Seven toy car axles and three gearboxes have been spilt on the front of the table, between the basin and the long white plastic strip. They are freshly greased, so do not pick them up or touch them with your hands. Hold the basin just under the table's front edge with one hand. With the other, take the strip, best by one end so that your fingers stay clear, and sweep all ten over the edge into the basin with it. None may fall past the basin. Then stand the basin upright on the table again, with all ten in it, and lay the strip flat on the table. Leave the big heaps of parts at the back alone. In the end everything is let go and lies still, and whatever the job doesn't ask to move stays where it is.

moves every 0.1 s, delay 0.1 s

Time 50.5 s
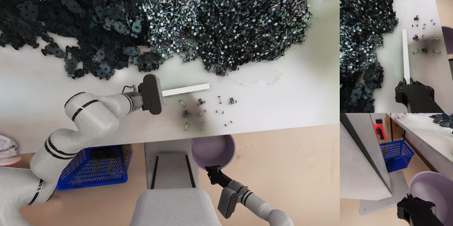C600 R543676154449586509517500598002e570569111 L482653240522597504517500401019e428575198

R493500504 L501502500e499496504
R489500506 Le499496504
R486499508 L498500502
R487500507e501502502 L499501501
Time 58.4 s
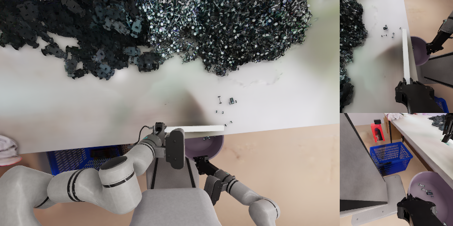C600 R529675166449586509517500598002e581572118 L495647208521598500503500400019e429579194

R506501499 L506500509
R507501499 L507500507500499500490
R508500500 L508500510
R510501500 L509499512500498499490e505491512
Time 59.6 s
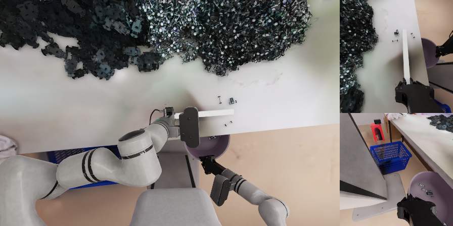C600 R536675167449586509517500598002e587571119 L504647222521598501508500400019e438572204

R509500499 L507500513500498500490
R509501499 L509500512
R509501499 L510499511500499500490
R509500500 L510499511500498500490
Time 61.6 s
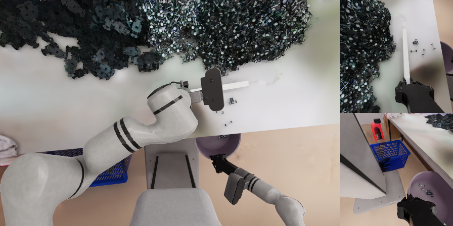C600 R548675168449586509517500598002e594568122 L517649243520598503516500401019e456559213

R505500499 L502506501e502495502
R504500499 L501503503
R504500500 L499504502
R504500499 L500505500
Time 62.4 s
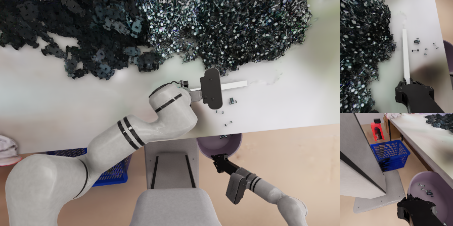C600 R550675168449586509517500598002e594568122 L517652243520598503516500401019e458559212

R503500499 L500505501e501495502
R503500499 L500503503
R503500499 L500504502
R502500499 L501504500
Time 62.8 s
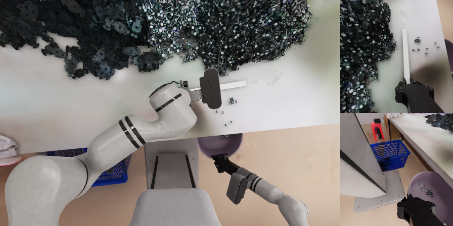C600 R550675168449586509517500599002e595568122 L517654243520598503516500401019e458558213

R502500500 L501504500
L500502500
hold
hold
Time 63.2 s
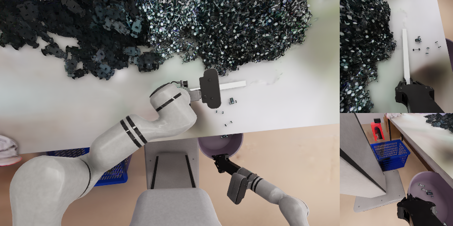C600 R551675168450586509517500599002e595568123 L517655243520598503516500401019e459559212

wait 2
L500500494
L501500488
L501500480500502500490
L500500476500504501490
L500500473500504501490
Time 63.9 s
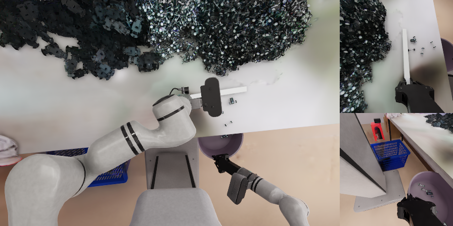C600 R551675168450586509517500599002e595568123 L518655238521598503516500401019e456560212

L500500474500503501490
L500501474500504500490
L501501474500504500490e497497503
L501500473500503501490e499495503
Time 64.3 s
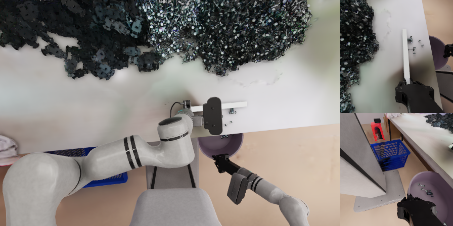C600 R551675168450586509517500599002e595568123 L519655225520598502510500400019e453561212

L503498475501504500490
L502500475501504500490
L501501475500503501490
L502500477500503501490
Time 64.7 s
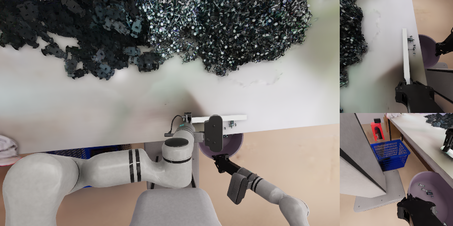C600 R551675168450586509517500599002e595568123 L520655214520598501506500400019e453561212

L502500478500503500490
L502500480500503500490e506496502
L502500481500503500490e507494502
L503499490
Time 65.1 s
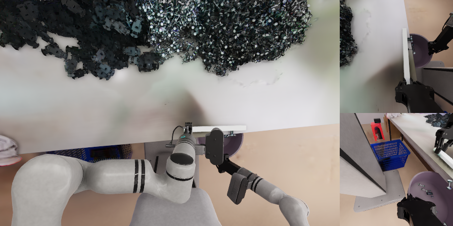C600 R551675168450586509517500599002e595568123 L521656205519598500502500400019e455561212

L502500492
L502500490500502500490
L502500489
L501500492
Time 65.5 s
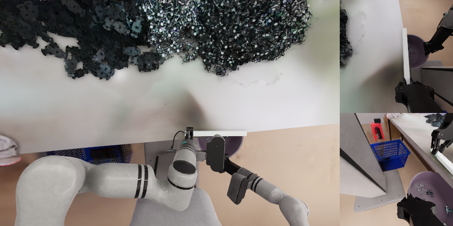C600 R551675168450586509517500599002e595568123 L522655202520598500500500400019e456561212

L501500492e506494502
L501500492500502500490e506493502
L502498493
L501499495
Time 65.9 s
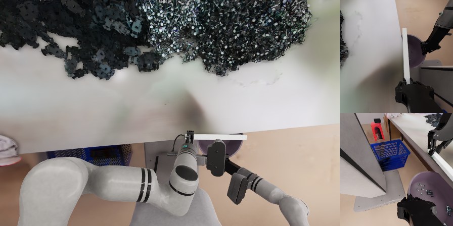C600 R551675168450586509517500599002e595568123 L522655198519598500499500400019e458559212

L500500497
hold
hold
hold
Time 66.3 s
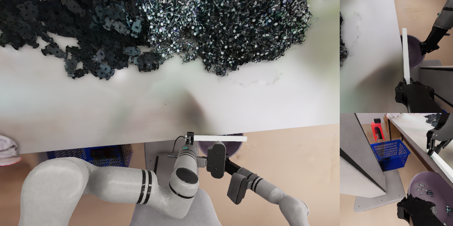C600 R551675168450586509517500599002e595568123 L522655197520598500498500400019e458559212

hold
R505500496 L500494500
R509500492 L499489501
R508501492 L500491503
R507501493 L497496505
R509501492 L495498506500498500490
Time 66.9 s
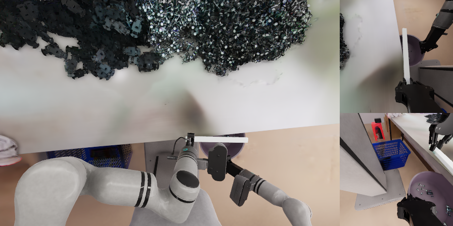C600 R554675166449586509517500599002e595567122 L522652197520598500498500400019e457558213

R512501489 L494498508
R511501488 L494498508e495493504
R511501489 L495498507500498500490e495493504
R511500489 L495498508
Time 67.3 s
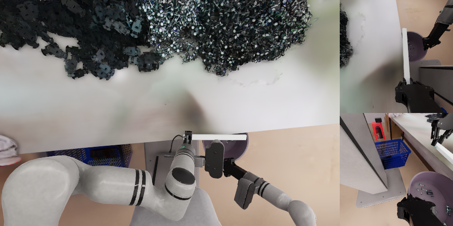C600 R558676163450586509516499599002e596565121 L520652200519598500500500400019e455557214

R508500492 L496499505
R507501491 L495500507500498500490
R509501490 L493500508
R511501488 L491500510500497499490
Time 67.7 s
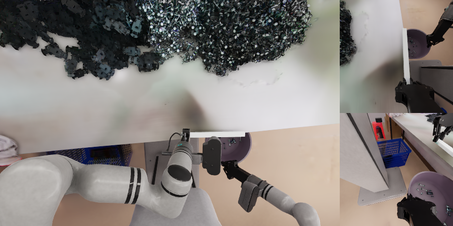C600 R562676160450586509517499599002e596564120 L518652202519598501502500400019e453555215

R511500489 L492500510500497499490
R510500489 L492500511
R511501489 L492500511500498499490
R510501488 L491500510500497499490
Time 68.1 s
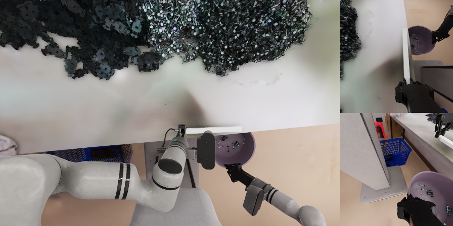C600 R566676156450586509517499599002e596563120 L515652205520598501505500400019e449555216

R508500490 L493500509
R508499491 L494502508500498500490
R510499490 L494504508e491507497
R511500489 L493505508500498500490e490509496
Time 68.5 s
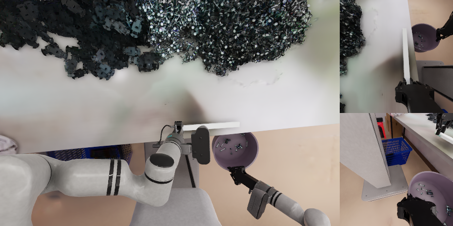C600 R570677153450586509517499599002e597563119 L512652208521598502507500400019e446555216

R510499488 L493505508
R508499491 L495504506500498500490
R504494494 L498504505
R501488497 L499505502
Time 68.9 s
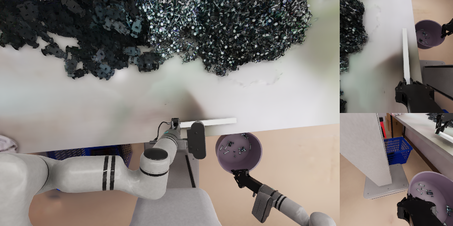C600 R575676149450586509517499599002e597561119 L509654211520598502510500400019e443557215

R501485497 L500506501
R502485496 L501506501
R501491496 L501504501e498508496
R500491497 L500502500500500499518e497507496
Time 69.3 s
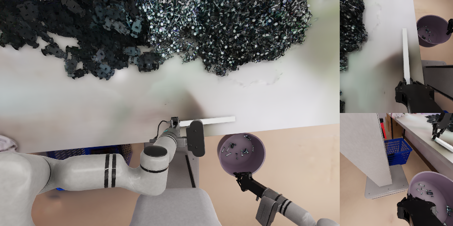C600 R576671149450586509517499599002e598558117 L509656211520598502510500401019e443558214

R500487498 L500501500499500500518
R500485498 L500500501500500500514
R500486497
R500486497
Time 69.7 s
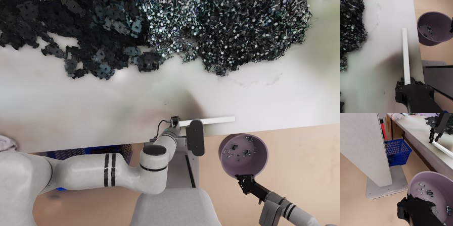C600 R576666149450586509517499599002e598553115 L509656212521598502510500401034e442560213

R500485497
R500485498
R500488498
R500488498 L500499500
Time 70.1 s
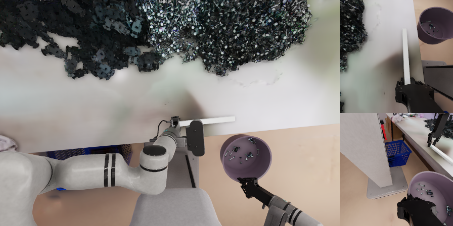C600 R576660149450586509517499599002e599549113 L509656212521598502510500401034e442560213

R499487498 L500497500
R499486497 L500496500
R500485497 L500496501
R500485498 L500497500
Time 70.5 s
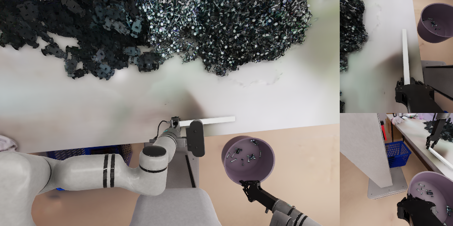C600 R576655149450586509517499599002e599545112 L509656211521598502510500401034e442559213

R500485498 L500497500
R499485497 L500496501
R499487497 L500496501
R499487498 L500493500
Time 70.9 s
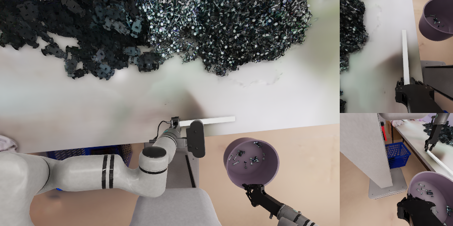C600 R576649149450586509517499599002e599539110 L509654211521598502510500401034e442558214

R500486498 L500490500
R500485498 L500489501
R500485498 L499489501e497499501
R499485498 L499488501e497499500
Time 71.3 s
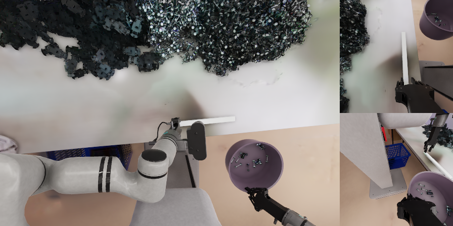C600 R576643149450586509517499599002e599535109 L509650211521598502510500401034e441557215

R499486498 L499489501
R499491498 L499493501
R501494501 L500491501
R501495505 L500487500
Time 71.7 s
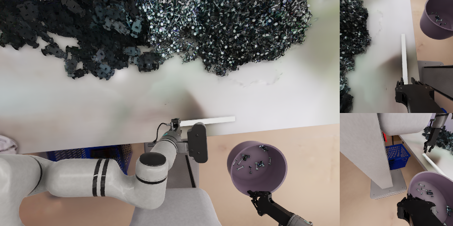C600 R576638149450586509517500599002e599531109 L509647211521598502510500401034e441556215

R502494508 L500485501
R502494509 L499485501
R502495508 L499487501
R502498510 L500492501
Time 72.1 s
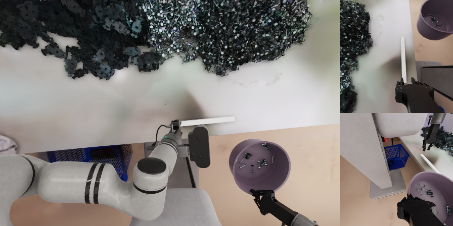C600 R577636152450586509517500598002e601530110 L509641211521598502510500401034e440553216

R502500512 L500495501
R503500514 L500496500
R503500514 L500496500
R503500513 L500496501
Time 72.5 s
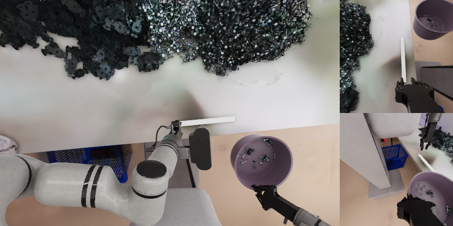C600 R578636157450586509518500598002e604531113 L509639211521598502510500401034e440552217

R504501513 L500496501
R504501513 L499496500
R502500508 L499497500
R502500507
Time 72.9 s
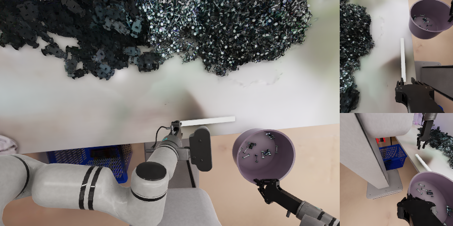C600 R579636163450586509517500599002e607533116 L509638211521598502510500401034e440551217

R503500510
R503500514
R503500514
R503501514
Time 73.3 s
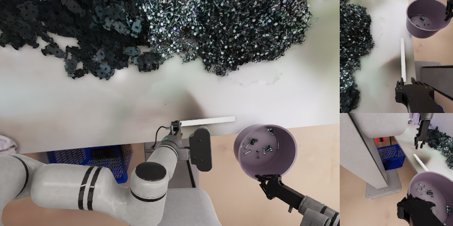C600 R580636167450586509517500598002e609534119 L509637211521598502510500401034e440551217

R503501514
R503500513
R503500511
R503500512
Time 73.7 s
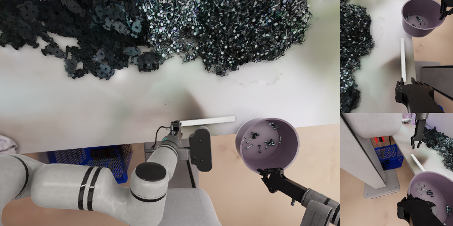C600 R582636173450586509517500599002e612537123 L509637212521598502510500401034e440551217

R503501513
R504501514
R503500513
R503500514
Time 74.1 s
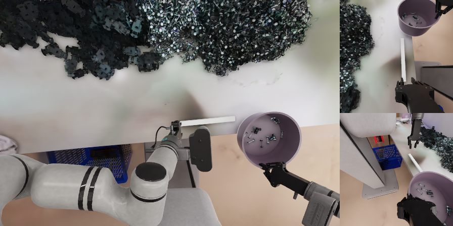C600 R583637178450586509517500599002e614539127 L509637212521598502510500401034e440551217

R503500514
R504500514
R503500512
R503501512
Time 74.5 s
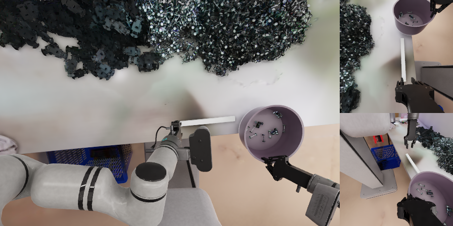C600 R585637184450586509517500599002e617540131 L509637212521598502510500401034e440551217

R503501513
R503500515
R503500514
R503500514
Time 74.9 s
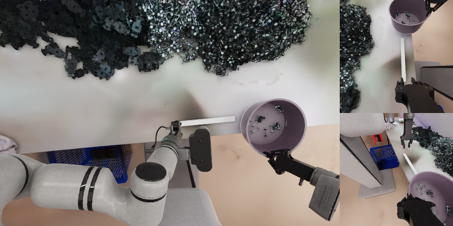C600 R586637190450586509517500599002e619542136 L509637212521598502510500401034e440551217

R503500514
R502500515
R502501513
R502501513
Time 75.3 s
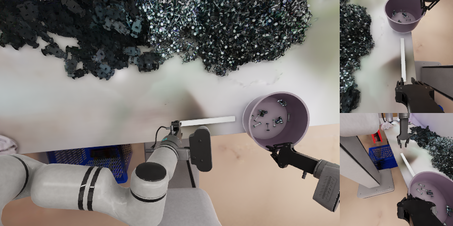C600 R588637195450586509517500599002e620544141 L509637212521598502510500401034e440551217

R502501513
R501500513
R501500512
R501501511
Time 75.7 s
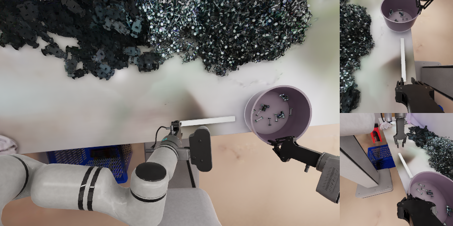C600 R589637200450586509517500599002e621545145 L509637212521598502510500401034e440551217

R501501510
R500501509
R500501508
R500500506
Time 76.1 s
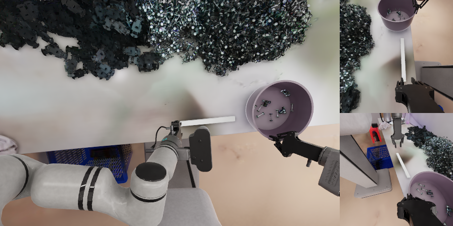C600 R590637205450586509517500599002e621547150 L509637212521598502510500401034e440551217

R500502504
R500505503
R499505503
R499505503
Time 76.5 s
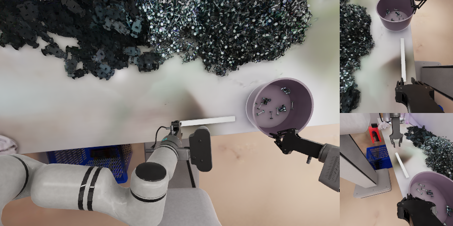C600 R590638207450586509517500599002e621548151 L509637212521598502510500401034e440551217

R500504503
R500504503
R499504503
R499505502
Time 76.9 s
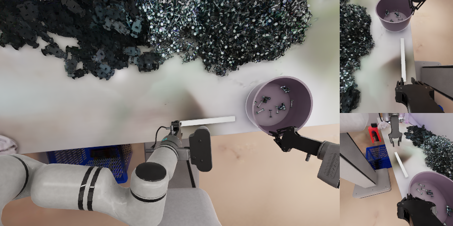C600 R591640208450586509517500599002e621549153 L509637212521598502510500401034e440551217

R500504502
R499504501
R499505500
R499506500
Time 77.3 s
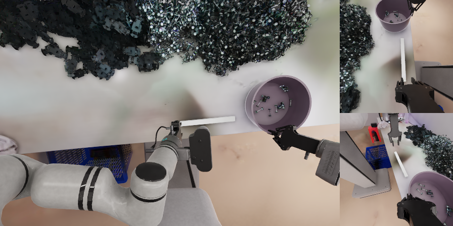C600 R591641209450586509517500599002e621550154 L509637212521598502510500401034e440551217

R499506500
R499505499
R500504498
R500503498
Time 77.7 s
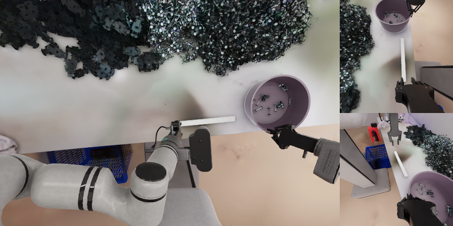C600 R590642209449586509517499599002e621551154 L509637212521598502510500401034e440551217

R500503498
R500502497
R500502497
R500502497
R500502498
R500501498
hold
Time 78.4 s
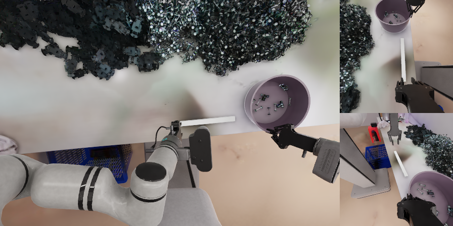C600 R590643209450586509517499599003e620552154 L509637212521598502510500401034e440551217

R500500499499500500534
R500500499499500500534
R500499503501500500525
R500499503501500500507
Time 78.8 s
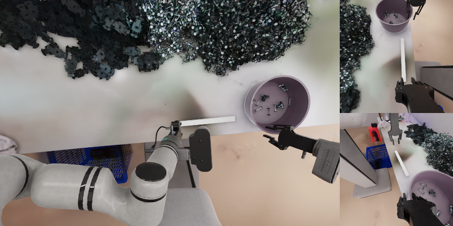C600 R591643208450586508517501598028e620552154 L509637212521598502510500401034e440551217

R499499502
hold
hold
R502495501
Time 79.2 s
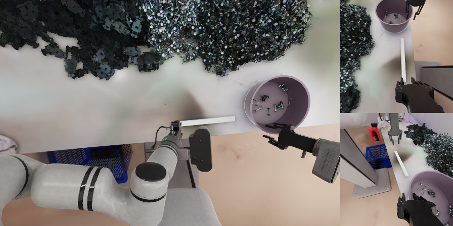C600 R590643208450586508517500599035e620552155 L509637212521598502510500401034e440551217

R504490500
R506487499
R506486497
R506486497
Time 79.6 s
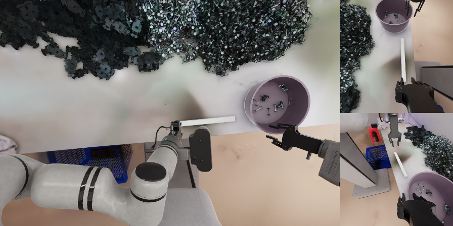C600 R592639209449586509517500599035e621549154 L509637212521598502510500401034e440551217

R506487497
R506487497
R505489498
R505489498
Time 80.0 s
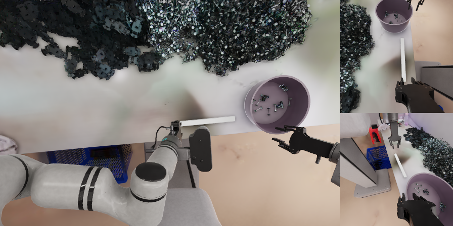C600 R593634209449586509517500599035e622546153 L509637212521598502510500401034e440551217

R505488497
R506487497
R506486497
R506486498
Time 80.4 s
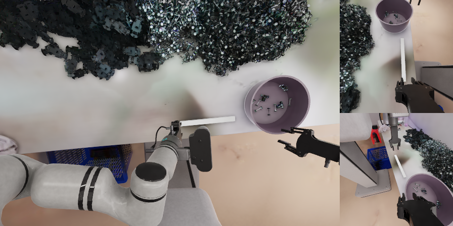C600 R595628208449586509517500599035e623543153 L509637212521598502510500401034e440551217

R505490497
R505490497
R505489497
R504493498
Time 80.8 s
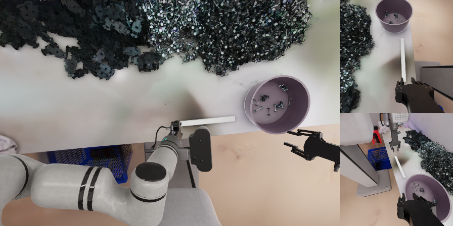C600 R597624208449586509517500599035e623540152 L509637212521598502510500401034e440551217

R502498498
hold
hold
hold
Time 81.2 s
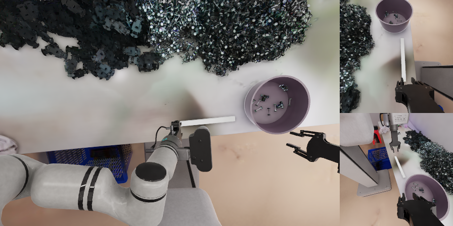C600 R598623208449586509517500599035e624539152 L509637212521598502510500401034e440551217

hold
hold
hold
hold
